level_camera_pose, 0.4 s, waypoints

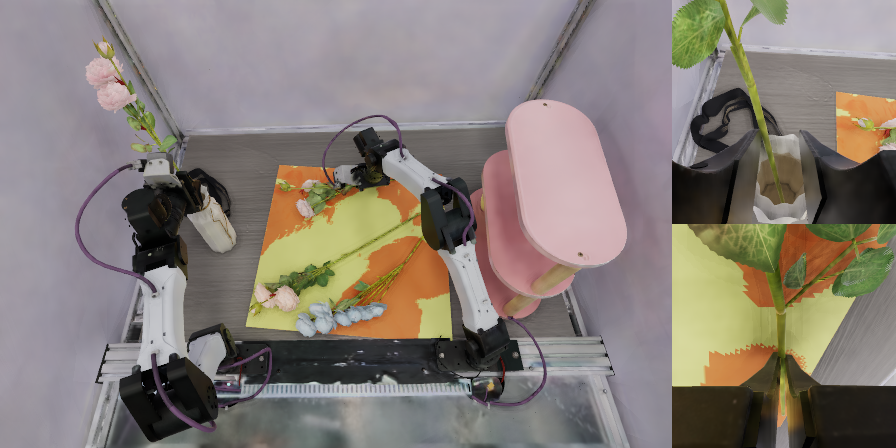R 105 934 675, -11 94 33, -16 -35 92, 3. L -360 684 499, -3 17 99, 100 -4 4, 30. Camera 955, -2 87 49, 100 3 0
R526734419489594533484465592003 L410671375497517599600496504030

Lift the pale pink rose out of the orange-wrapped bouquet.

R526730418488594533484465592000 L410669371496517599600496504032
